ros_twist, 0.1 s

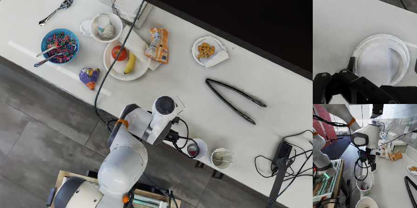R 430 -134 23, -2 0 -100, -3 100 0, 88. Camera 230 -147 1392, 19 4 -98, 23 -97 1

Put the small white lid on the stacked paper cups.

twist: {linear: {x: 0.000, y: 0.000, z: 0.000}, angular: {x: 0.00, y: 0.00, z: 0.00}}
gripper: {position: 0.089}
